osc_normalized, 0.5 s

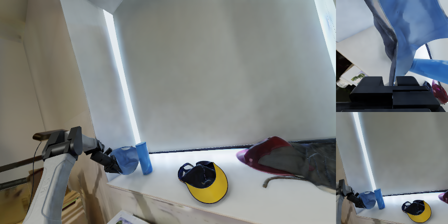R 374 340 79, 62 -5 -79, 66 -51 55, 5. Camera 38 -399 354, 80 60 2, 58 -77 -26

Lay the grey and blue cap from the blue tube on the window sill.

[-0.005, 0.000, -0.095, 0.005, -0.002, 0.009, 1.00]
